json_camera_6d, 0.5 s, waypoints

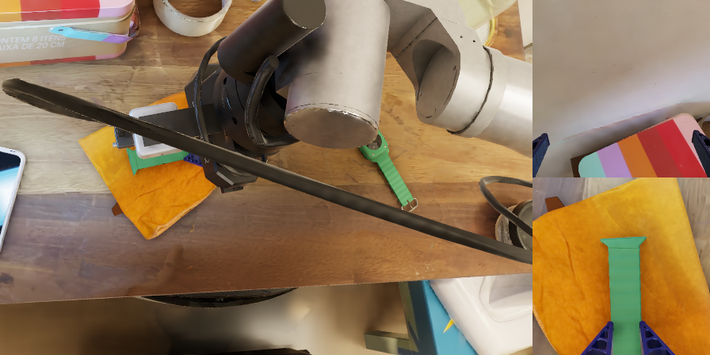R -86 -33 702, -55 22 81, -25 -96 10, 20. L -214 -230 378, 3 -68 73, 94 27 22, 103. Camera 699, 27 -17 -95
{"right": {"position": [-0.086, -0.033, 0.702], "rotation": [-0.799, 0.144, -0.583, -0.247, -0.964, 0.101], "gripper": 0.020}, "left": {"position": [-0.214, -0.230, 0.378], "rotation": [0.343, -0.683, -0.644, 0.939, 0.269, 0.215], "gripper": 0.103}}

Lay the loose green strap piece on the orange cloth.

{"right": {"position": [-0.067, -0.045, 0.667], "rotation": [-0.832, -0.067, -0.551, -0.032, -0.985, 0.167], "gripper": 0.008}, "left": {"position": [-0.214, -0.230, 0.378], "rotation": [0.343, -0.683, -0.644, 0.939, 0.269, 0.215], "gripper": 0.103}}
